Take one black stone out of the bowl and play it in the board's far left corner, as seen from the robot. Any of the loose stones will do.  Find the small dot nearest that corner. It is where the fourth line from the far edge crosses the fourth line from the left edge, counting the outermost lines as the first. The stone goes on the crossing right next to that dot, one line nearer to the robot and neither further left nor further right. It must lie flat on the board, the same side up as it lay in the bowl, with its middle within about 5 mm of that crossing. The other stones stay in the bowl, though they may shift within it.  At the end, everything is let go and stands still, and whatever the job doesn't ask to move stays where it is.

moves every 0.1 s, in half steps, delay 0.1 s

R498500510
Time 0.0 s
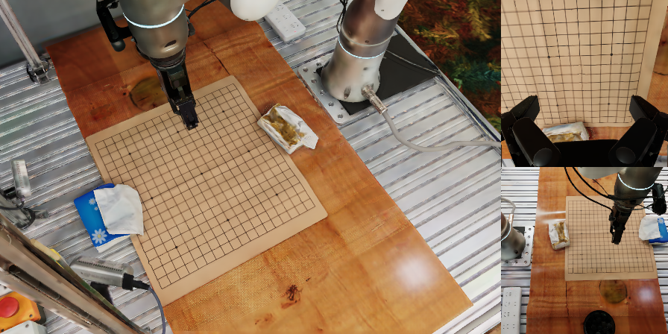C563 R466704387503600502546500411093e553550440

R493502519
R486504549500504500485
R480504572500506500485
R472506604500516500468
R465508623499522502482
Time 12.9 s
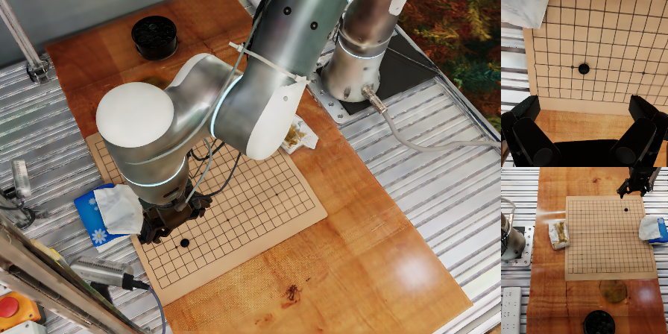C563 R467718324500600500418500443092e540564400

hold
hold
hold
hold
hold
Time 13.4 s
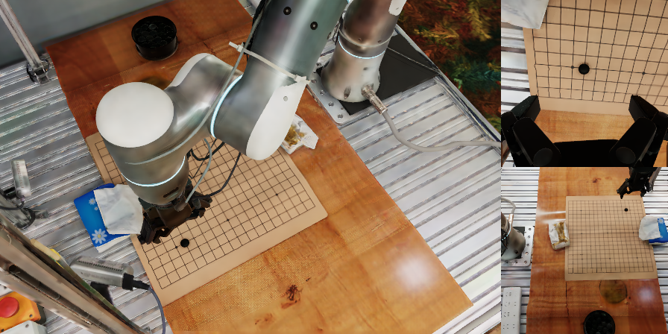C563 R467718324500600500418500443092e540564400

hold
hold
hold
hold
hold
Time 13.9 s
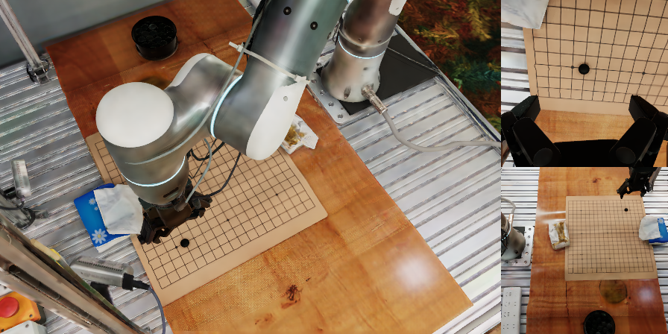C563 R467718324500600500418500443092e540564400

done
